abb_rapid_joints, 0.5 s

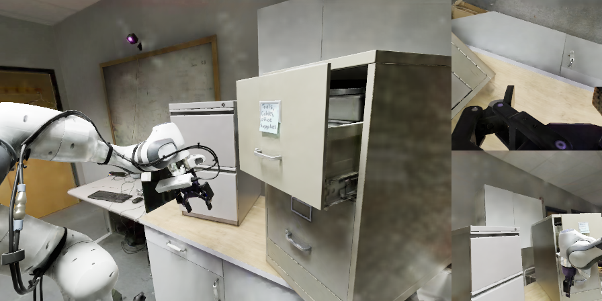R joints -3 -40 -1 -152 -16 124 -10, 383 -75 288, 19 -22 -96, -21 94 -26, 88. Camera -179 -588 690, 80 55 -23, 55 -83 -5
MoveAbsJ [-3.5,-39.7,-1.0,-152.4,-15.8,123.9,-10.3], vmax, fine, tool0;
g_MoveTo 87.6;

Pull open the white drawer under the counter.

MoveAbsJ [-2.4,-32.4,11.7,-157.7,-24.9,135.6,0.2], vmax, fine, tool0;
